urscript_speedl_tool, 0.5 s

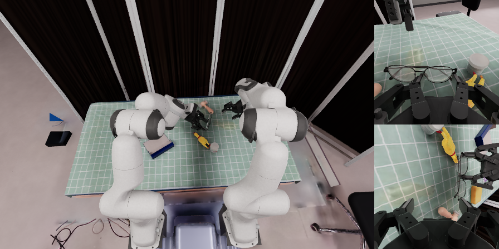R 244 1055 778, -57 82 5, -81 -57 14, 85. L 95 1098 731, 79 59 -18, -25 4 -97, 51. Camera 1187, -2 83 56, 100 2 0

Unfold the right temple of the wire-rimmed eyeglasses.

speedl(in_tool([0.002, 0.003, 0.061, 0.00, 0.00, 0.00]), a=5) # right
rq_move(0) # right
speedl(in_tool([0.051, -0.063, 0.078, 0.12, 0.28, -0.21]), a=5) # left
rq_move(223) # left
